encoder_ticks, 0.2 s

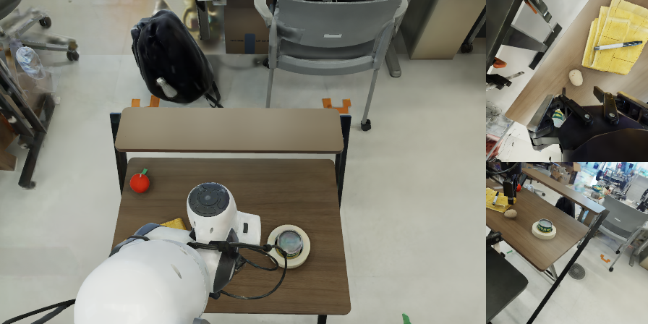R joints 31 31 -20 -128 23 159 37, 539 73 96, 4 -1 -100, 71 70 2, 70. Camera 245 2 1034, 51 3 -86, 5 -100 -1
2398,2403,1816,591,2305,3852,2475,70

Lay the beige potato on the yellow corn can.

2415,2400,1802,600,2304,3811,2522,69
